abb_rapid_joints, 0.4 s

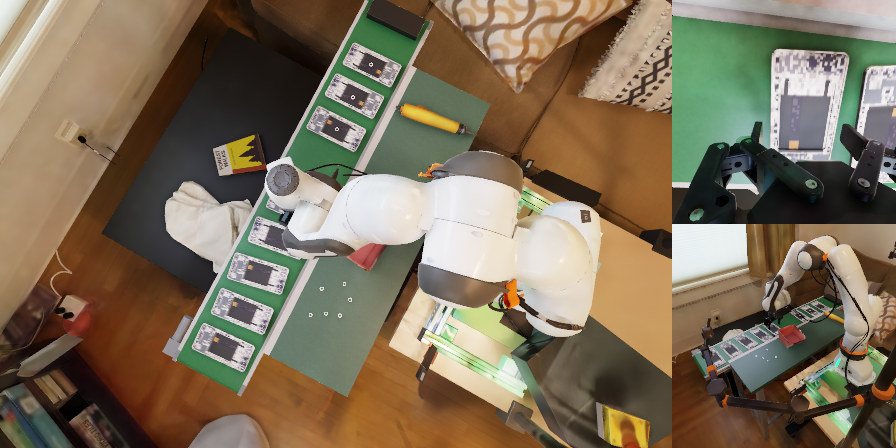R joints 20 36 -6 -121 10 157 -1, 555 131 274, -1 1 -100, -12 99 1, 89. Camera 374 217 1407, 5 -8 -100, -85 -52 0
MoveAbsJ [19.9,36.2,-5.6,-120.6,9.6,156.8,-1.1], vmax, fine, tool0;
g_MoveTo 89.0;

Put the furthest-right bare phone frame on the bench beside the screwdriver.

MoveAbsJ [20.1,37.4,-5.5,-119.5,9.5,157.1,-0.9], vmax, fine, tool0;
